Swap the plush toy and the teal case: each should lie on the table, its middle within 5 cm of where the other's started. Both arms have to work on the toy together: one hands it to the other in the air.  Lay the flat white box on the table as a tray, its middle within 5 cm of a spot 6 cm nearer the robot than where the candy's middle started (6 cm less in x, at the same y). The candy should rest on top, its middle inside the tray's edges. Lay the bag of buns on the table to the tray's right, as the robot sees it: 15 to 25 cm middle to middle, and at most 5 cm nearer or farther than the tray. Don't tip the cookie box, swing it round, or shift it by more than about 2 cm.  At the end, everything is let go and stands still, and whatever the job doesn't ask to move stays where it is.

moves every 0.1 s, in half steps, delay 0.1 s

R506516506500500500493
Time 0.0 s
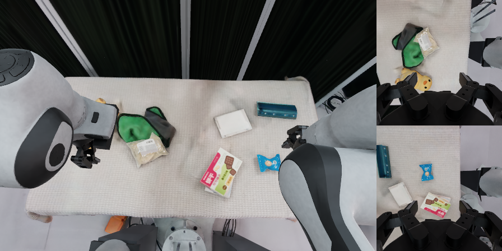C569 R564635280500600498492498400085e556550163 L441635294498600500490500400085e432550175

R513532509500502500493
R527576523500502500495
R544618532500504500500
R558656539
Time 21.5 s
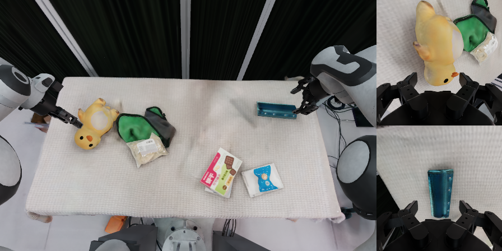C569 R610691355468595505488502401085e583573259 L393684328537591482582459461085e420557255

R496510502 L504498502
R496512500
R498512500
R500510500
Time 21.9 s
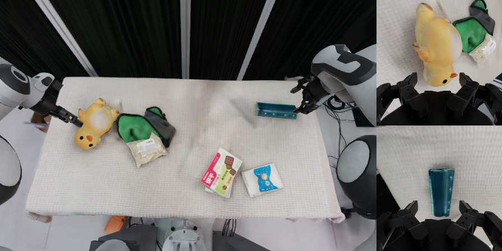C569 R609692355467594505489501401085e583574259 L393684328538591482582458462085e420557255

R500506502
hold
hold
hold
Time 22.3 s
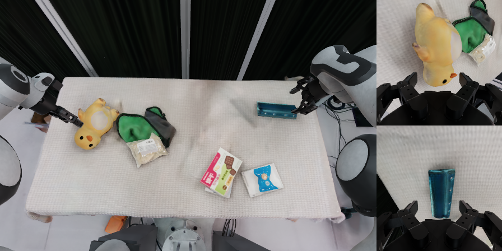C569 R609693356466594504489501401085e584575260 L393684328538591482582458462085e420558256

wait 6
R494512494 L508516496
R486528493498502500500 L516532491
R477544491 L521548489
R473558491498504500500 L523558487
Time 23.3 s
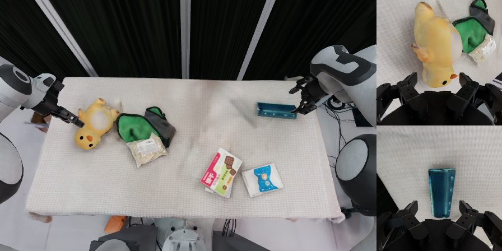C569 R608695355465594503489500401085e584576260 L395686328539590481582456463085e420559257

R476560495 L521562487
R480556499502506498500 L521560487
R482550503504506498500 L519558487504502504500
R484546507504504498500 L519556487506502504500
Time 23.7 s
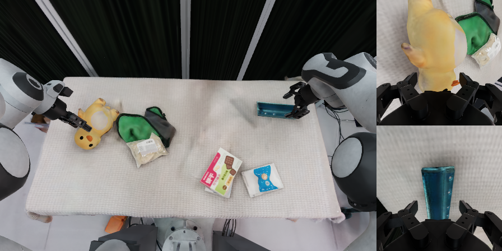C569 R605702354465594502489498401085e584578262 L399695327540590480582456465085e420561260

R484542507504504498500 L517554487506504504500
R484542507 L515550487506504504500
R488530507504504498500 L509536489506504504500
R492520506 L506522492506504504500
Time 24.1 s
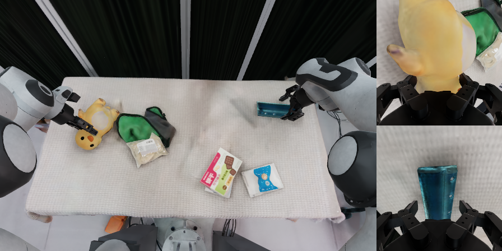C569 R603708354465593502488498401085e584580263 L401701325540590480582456465085e420562262

R496512506 L502514494506504504500
R498506506504502496500 L500512494506504504500
R498506506504502496500 L500512494504504504500
R498506504 L500512494504504504500
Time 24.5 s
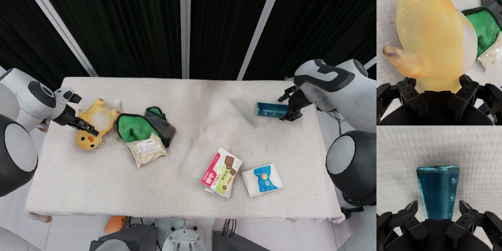C569 R602708355465594504487499401085e584581264 L401702325540590481582456464085e420563262

R498506500502502498460 L500510494504502502460
R502504498500500498460 L498506494504502502460
R504502496500500498460 L498504494502500502460
R506500498500500500460 L498508494500500502460
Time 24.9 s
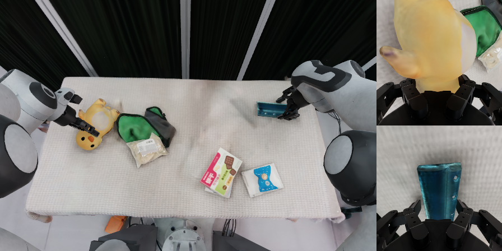C569 R602709355466594504487500401064e584581264 L402702325539590482582457463078e420562262

R504498498500500500460 L498508494500500502460
R502500498500500500460 L498508494500500502460
R502500498500498500460 L498508494
R502500498500498500460 L498508494
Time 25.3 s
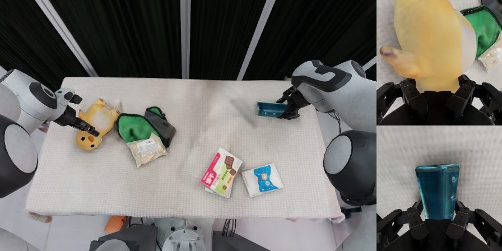C569 R602709355466594505486500401063e583581264 L402702325539590482582457463078e420562262

L498508494
L498508494
L498508494
L498508494
L498508494
L498508494
L498508494
L498508494
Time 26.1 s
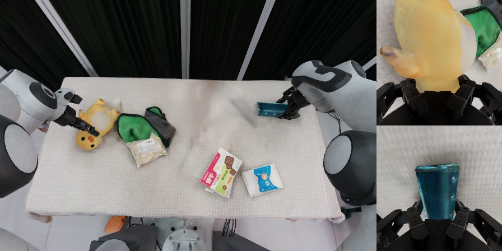C569 R602709355466594505487500401063e583580264 L402702325539590482582457463078e420562262

L498508494
L498508494
L498508494
L498508494
L498508494
L498508494
L498508494
L498508494
L498508494
R500480500 L498498494
R500460500 L498488494
R494412498 L498470494
R490368501 L498454494
R452344495500506498490 L498424494
R417342486498510496490 L498396492
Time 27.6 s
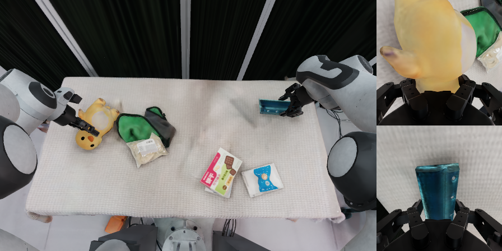C569 R602698356465593505488501401063e581575261 L402700326539591483582458462078e421561260

R364382473496516496490 L495370490498502502490
R326426463496518496490 L493356488
R305464456496522496490 L480356499496512502490
R301486457498524494490 L468364510496522504490
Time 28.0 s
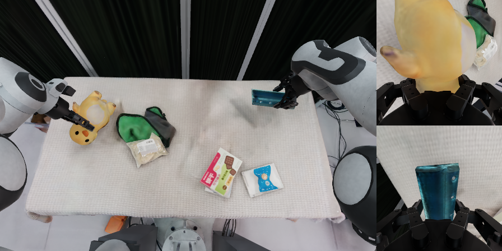C569 R581683354466594505483499401063e573564253 L401685327539591484581458459078e422556255

R304492461500526496490 L448390531496534504490
R308490462502526498490 L430414548494546504490
R310484466504526498490 L417438561494554504490
R314482470504528498490 L406458569492558504490
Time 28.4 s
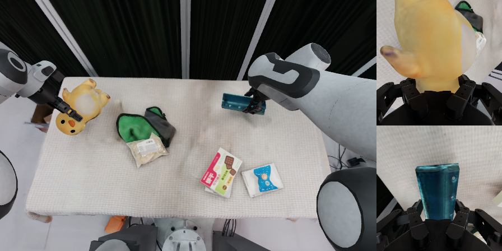C569 R551685349468595507474498403063e562559249 L395671333533592479573461444078e422556254

R312480472504528498490 L402472573490556503490
R312480474504528500490 L404478571488556501490
R312480474504528500490 L419482558488544501490
R312482476504528502490 L432482546488534501490
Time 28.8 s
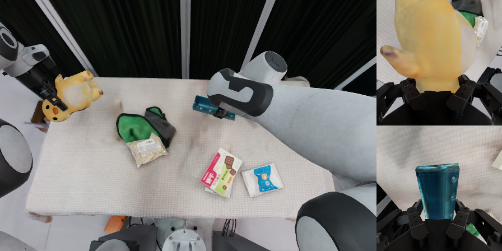C569 R522684345470595510465499406063e553557246 L385668344526592470555460427078e419563262

R314484476504526500490 L451482527490522501490
R315484478504526500490 L465480512492512502490
R313486482504526500490 L474478501492506502490
R311490486504526500490 L478476495492504502490
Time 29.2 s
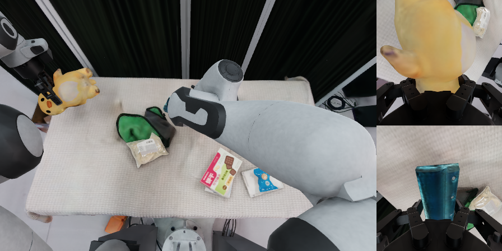C569 R494683340471595513455499410063e543557243 L381669348524591467549460423078e416569268

R309496494504526500490 L479476491492504502490
R310498500504526500490 L479478489492502502490
R306500506504526502490 L483482491494502502490
R304500509504526502490 L490488495
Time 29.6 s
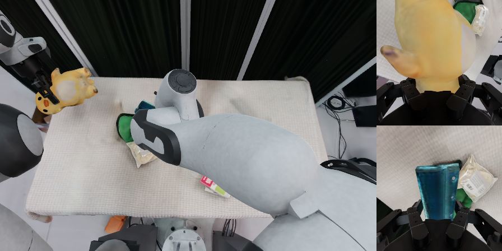C569 R466682334473595516447499415063e532560242 L379667347523591465548458423078e416570269

R300502509506524502490 L496496498
R298502509504524502490
R296502505504524502490 L504504500
R294502505502524502490 L504504500
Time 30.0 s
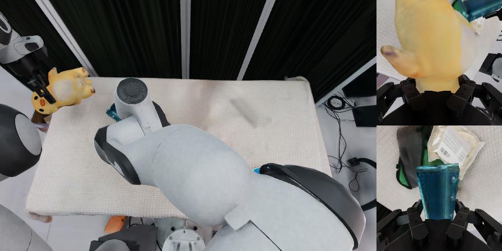C569 R438682331474595519439500421063e518568241 L378666347523590464548457423078e415570269

R300516509504524502490
R304532513504524502490
R343572520504520502490
R377604529504516502490
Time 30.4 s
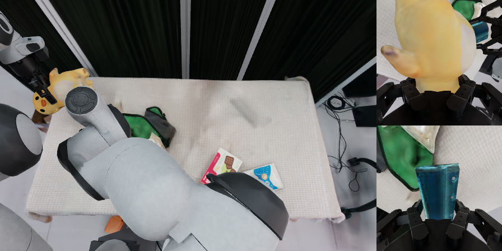C569 R412685328476595521432499426063e505580241 L379667347523590464548457423078e415571269

R422608534504512502490
R452596537504510502490
R466564534504508502490
R470536530506506506490
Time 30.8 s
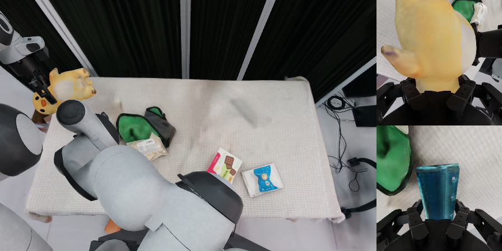C569 R406702329478595522430500428063e498593243 L379667347523590464548457423078e415571269

R469522524504506506490
R473518519504506508490
R475520517504506506490
R479524517504506506490
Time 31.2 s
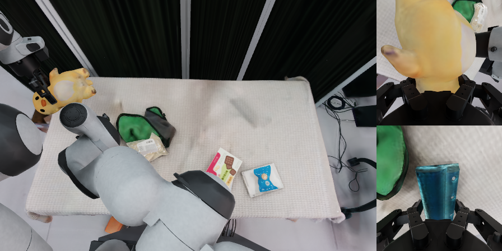C569 R405706330478595522431501428063e496599244 L379666347523590464548457424077e415571269

R479516515504506506490
R479508517504506508490
R479500515504506508522
R481498515502506506522
